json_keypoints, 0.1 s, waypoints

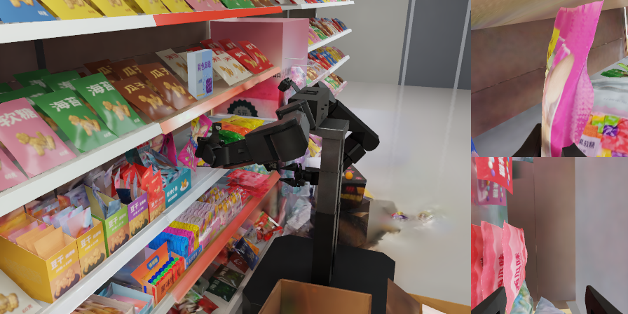R 153 -182 -162, 94 33 6, -6 -2 100, 56. L 319 344 148, 76 -63 15, -60 -77 -22, 11. Camera -393 1723 644, 36 -87 -34, -92 -38 0
{"right": {"points": [39.6, -221.5, -169.5, 155.0, -181.8, -200.0, 150.7, -183.1, -124.5]}, "left": {"points": [227.7, 419.9, 129.9, 309.8, 332.2, 144.7, 328.2, 356.0, 151.5]}}

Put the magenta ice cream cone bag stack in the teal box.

{"right": {"points": [48.3, -210.8, -184.8, 164.4, -187.5, -227.4, 167.3, -186.8, -151.3]}, "left": {"points": [227.9, 458.7, 146.5, 318.4, 379.6, 153.5, 330.2, 395.7, 154.6]}}
